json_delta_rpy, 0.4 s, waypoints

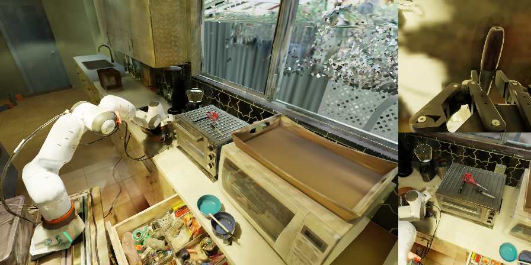R 666 418 17, 25 25 -94, -44 89 12, 32. Camera 301 -810 822, 40 76 -52, 89 -46 0

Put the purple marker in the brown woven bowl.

{"arm": {"position": {"x": 9.4, "y": 5.9, "z": -4.8}, "rotation": {"roll": -0.6, "pitch": -0.6, "yaw": -0.6}, "grip": 0.00}}
